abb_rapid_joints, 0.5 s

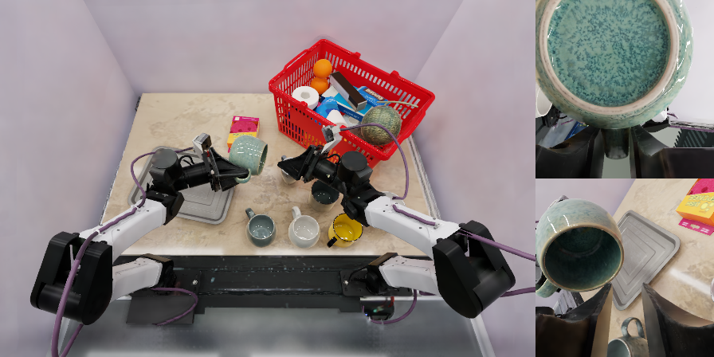R joints 29 72 31 37 -22 42, 291 -41 218, 62 78 -10, 53 -50 -69, 30. L joints -16 70 27 39 53 -92, 241 73 246, 34 -94 -6, 11 -2 99, 20. Camera -108 11 855, 48 0 -88, 0 -100 0
T_ROB_R: MoveAbsJ [29.5,72.5,30.6,37.3,-22.1,41.7], vmax, fine, tool0;
T_ROB_R: g_MoveTo 30.3;
T_ROB_L: MoveAbsJ [-15.5,69.7,26.9,38.5,53.4,-91.9], vmax, fine, tool0;
T_ROB_L: g_MoveTo 20.0;

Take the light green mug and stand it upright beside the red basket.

T_ROB_R: MoveAbsJ [29.4,72.3,30.3,36.8,-22.1,41.6], vmax, fine, tool0;
T_ROB_L: MoveAbsJ [-15.6,69.9,26.7,37.8,52.8,-91.9], vmax, fine, tool0;
T_ROB_L: g_MoveTo 0.0;
